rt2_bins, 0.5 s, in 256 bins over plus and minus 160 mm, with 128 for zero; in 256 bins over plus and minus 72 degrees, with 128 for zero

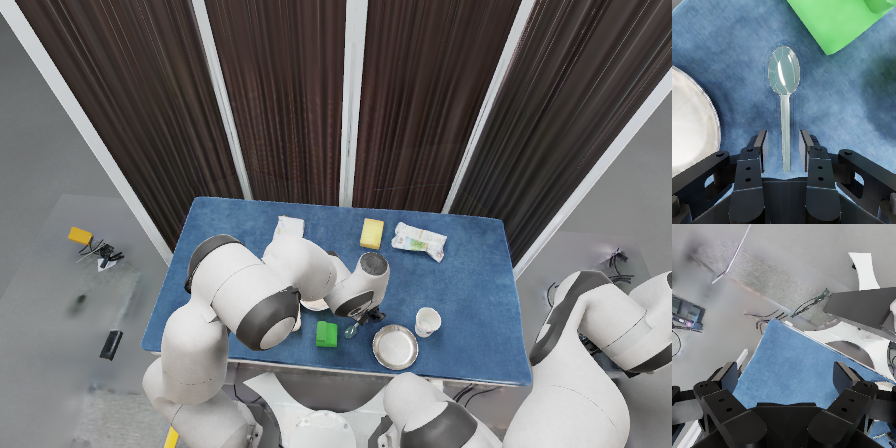R 179 -579 331, -1 1 -100, -47 88 1, 85. L 344 -106 39, 0 0 -100, 61 79 0, 29. Camera -134 -32 1239, 56 3 -83, 8 -100 2

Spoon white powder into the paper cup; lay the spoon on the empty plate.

0 128 128 128 128 128 128 0 129 127 126 128 128 129 165
